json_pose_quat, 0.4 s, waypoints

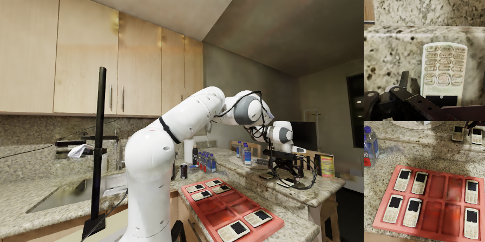R 732 -212 143, -2 1 -100, 28 96 0, 86. Camera -126 -287 467, 65 76 5, 76 -65 -1
{"arm": {"position": [0.732, -0.212, 0.143], "rotation": [0.012, -0.139, -0.990, -0.002], "gripper": 0.086}}

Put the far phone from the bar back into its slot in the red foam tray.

{"arm": {"position": [0.736, -0.215, 0.135], "rotation": [-0.001, -0.150, -0.989, -0.001]}}
